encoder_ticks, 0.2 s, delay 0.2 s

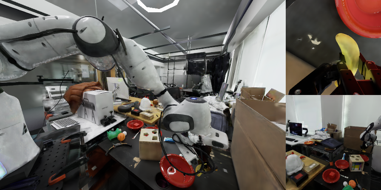R joints -14 67 -16 -80 35 158 -21, 658 -353 113, 20 -10 -98, 49 87 1, 25. Camera 235 -476 532, 56 81 -20, 82 -57 -1
1889,2812,1868,1137,2441,3842,1806,25

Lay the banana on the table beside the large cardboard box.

1843,3014,1858,1405,2406,3797,1860,0
